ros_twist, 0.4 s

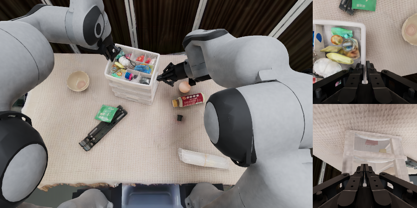R 560 -80 106, 9 79 -61, -99 12 0, 1. L 607 142 224, 0 0 -100, 33 95 0, 5. Camera 133 -35 842, 36 -2 -93, -5 -100 1

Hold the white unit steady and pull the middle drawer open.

right_twist: {linear: {x: 0.000, y: 0.000, z: 0.000}, angular: {x: 0.00, y: 0.00, z: 0.00}}
right_gripper: {position: 0.000}
left_twist: {linear: {x: -0.002, y: 0.000, z: 0.000}, angular: {x: 0.00, y: 0.00, z: 0.00}}
left_gripper: {position: 0.000}
